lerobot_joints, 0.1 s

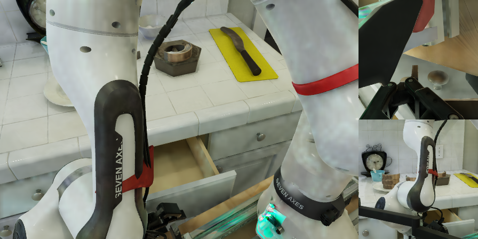R joints 36 42 30 -133 -40 110 111, 137 222 84, 1 -77 -63, 14 63 -77, 66. Camera -130 374 714, 62 -38 -69, -51 -86 1
{"j1.pos": 36.1, "j2.pos": 41.6, "j3.pos": 30.3, "j4.pos": -133.1, "j5.pos": -39.8, "j6.pos": 109.8, "j7.pos": 111.1, "grip.pos": 75}

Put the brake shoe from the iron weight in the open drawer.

{"j1.pos": 29.3, "j2.pos": 27.0, "j3.pos": 36.9, "j4.pos": -139.3, "j5.pos": -32.8, "j6.pos": 108.5, "j7.pos": 104.1, "grip.pos": 63}
